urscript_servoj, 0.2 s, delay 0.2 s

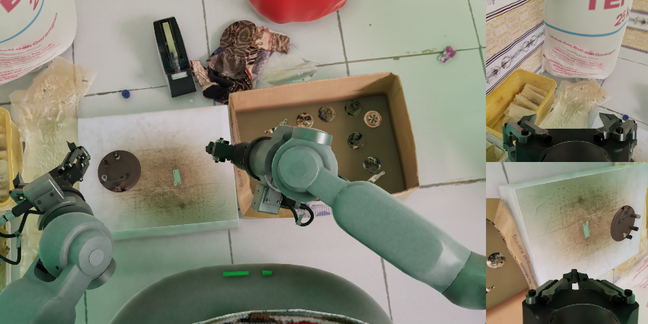R joints -36 65 -29 93 -79 21 -42, 425 82 170, 32 51 -80, 2 84 55, 8. L joints 82 -57 -16 -116 -60 13 -64, 385 369 230, 60 43 -67, 59 -81 0, 96. Camera 114 15 1253, 26 1 -97, 2 -100 0
servoj([-0.6342, 1.1334, -0.5125, 1.6160, -1.3735, 0.3629, -0.7356]) # right
rq_move(234) # right
servoj([1.4380, -0.9945, -0.2720, -2.0215, -1.0547, 0.2284, -1.1141]) # left
rq_move(2) # left

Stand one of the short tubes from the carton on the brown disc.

servoj([-0.6216, 1.1974, -0.6196, 1.5719, -1.6127, 0.3542, -0.5960]) # right
rq_move(255) # right
rq_move(0) # left
